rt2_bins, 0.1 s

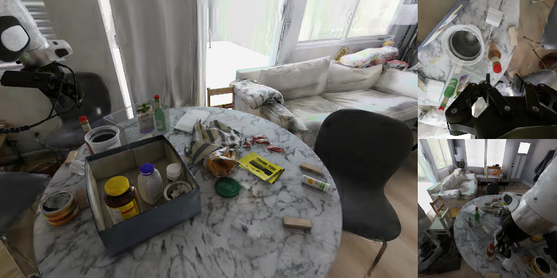R 495 265 235, 24 13 -96, -48 88 0, 54. Camera 230 -506 551, 67 47 -57, 57 -82 0

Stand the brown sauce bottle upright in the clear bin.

0 129 128 121 128 128 128 100
